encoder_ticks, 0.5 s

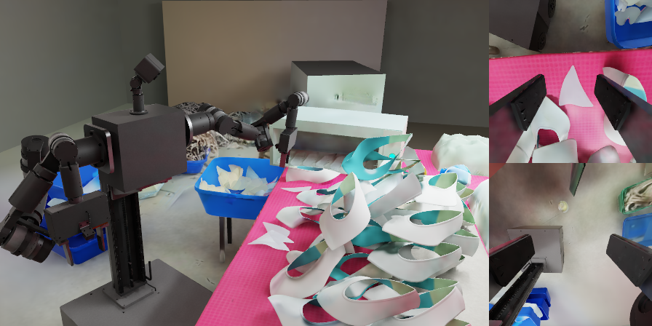R joints 165 -58 55 112 93 -136 -106, 371 -405 180, 3 3 -100, 0 -100 -3, 86. L joints -74 -24 38 -100 108 -132 -14, 245 651 136, -10 -7 -99, -40 92 -2, 55. Torso joints 494. Base. Head 46 46. Camera 1404 -865 827, -64 69 -34, 73 68 0
3924,1386,2675,3318,3105,503,843,86,1204,1776,2479,912,3275,543,1887,55,494,0,0,2048,2568,2567

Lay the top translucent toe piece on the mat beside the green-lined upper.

3924,1386,2675,3318,3105,503,843,86,1217,1789,2469,914,3261,547,1883,54,494,0,0,2048,2567,2568
